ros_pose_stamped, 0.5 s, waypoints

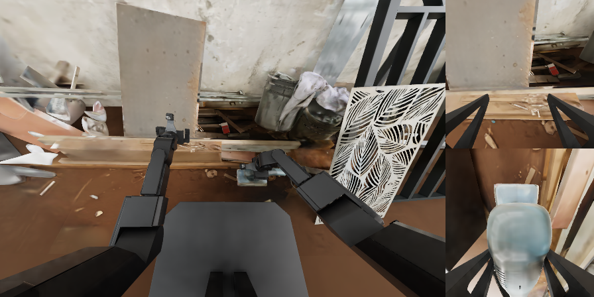R 456 -164 270, 5 0 -100, 100 0 5, 69. L 615 260 436, 85 7 -53, 0 -99 -13, 99. Base. Camera 219 25 939, 50 0 -87, 1 -100 0
right_pose: {position: {x: 0.4556, y: -0.1644, z: 0.2696}, orientation: {x: 0.707, y: 0.707, z: 0.017, w: 0.017}}
right_gripper: {position: 0.0688}
left_pose: {position: {x: 0.6154, y: 0.2595, z: 0.4357}, orientation: {x: -0.874, y: 0.030, z: -0.482, w: 0.057}}
left_gripper: {position: 0.0993}
base: {forward: 0.0000, left: 0.0000, turn_left: 0.000}

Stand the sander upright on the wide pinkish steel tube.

right_pose: {position: {x: 0.4556, y: -0.1643, z: 0.2695}, orientation: {x: 0.707, y: 0.707, z: 0.015, w: 0.016}}
right_gripper: {position: 0.0271}
base: {forward: 0.0232, left: 0.0076, turn_left: 0.000}
